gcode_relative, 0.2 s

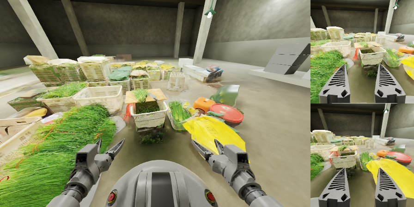R 336 -248 541, 93 2 -36, 2 -100 -1, 119. L 338 271 546, 93 3 -36, 3 -100 -2, 119. Base. Head 0 33. Camera 40 25 987, 84 0 -54, 0 -100 -1

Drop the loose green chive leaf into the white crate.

T1 G91 G1 X0.0 Y0.0 Z0.0 A0.0 B0.0 C0.0 S119.1
T2 G91 G1 X0.0 Y0.0 Z0.0 A0.0 B0.0 C0.0 S118.9
M100 (base) 9.4 -1.7 0.8
